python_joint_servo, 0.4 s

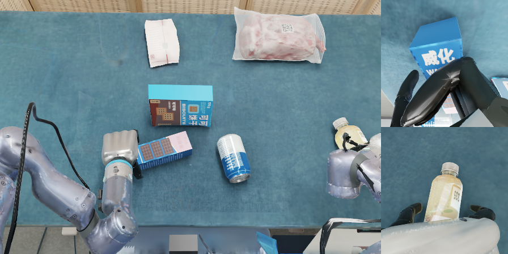R joints 29 -91 31 -86 2 83 -30, 379 -446 44, 44 24 -87, 48 -87 0, 88, tips -7 78 135, -17 149 141, -25 76 98, -38 82 79, -53 78 68. L joints -61 -114 -7 -98 6 100 45, 333 123 31, 6 -35 -93, 99 17 0, 89, tips 5 75 136, 17 150 140, 25 80 93, 39 85 77, 54 82 65. Camera 0 2 854, 46 -1 -89, 2 -100 2
right.servo_j([0.500, -1.590, 0.546, -1.508, 0.039, 1.440, -0.529])
right.gripper.move(0.088)
right.move_thumb(-0.007, 0.078, 0.135)
right.move_index(-0.017, 0.149, 0.141)
right.move_middle(-0.025, 0.076, 0.098)
right.move_ring(-0.038, 0.082, 0.079)
right.move_little(-0.053, 0.078, 0.068)
left.servo_j([-1.064, -1.992, -0.126, -1.714, 0.111, 1.752, 0.787])
left.gripper.move(0.089)
left.move_thumb(0.005, 0.075, 0.136)
left.move_index(0.017, 0.150, 0.140)
left.move_middle(0.025, 0.080, 0.093)
left.move_ring(0.039, 0.085, 0.077)
left.move_little(0.054, 0.082, 0.065)

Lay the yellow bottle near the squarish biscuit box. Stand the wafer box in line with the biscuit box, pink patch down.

right.servo_j([0.500, -1.587, 0.545, -1.508, 0.042, 1.434, -0.530])
right.gripper.move(0.094)
left.servo_j([-1.060, -1.993, -0.122, -1.703, 0.112, 1.741, 0.782])
left.gripper.move(0.094)
